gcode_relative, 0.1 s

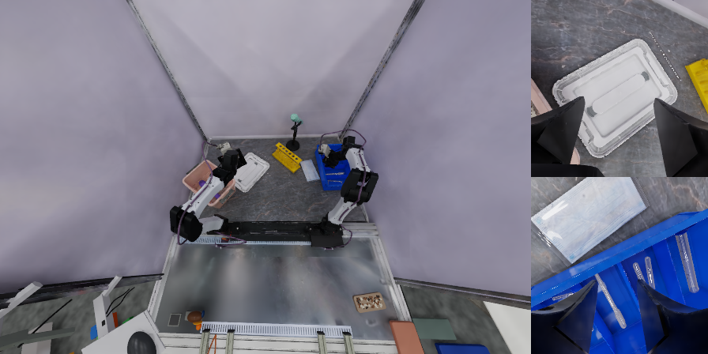R 405 -352 131, 38 44 -81, 90 -37 23, 46. L 358 225 226, 86 15 -48, 29 -93 23, 78. Camera -164 12 955, 49 4 -87, 1 -100 -4

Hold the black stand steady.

T1 G91 G1 X11.0 Y8.3 Z-0.1 A2.0 B-0.6 C-1.2 S46.2
T2 G91 G1 X7.4 Y-12.1 Z2.3 A0.3 B-1.9 C-1.7 S77.6
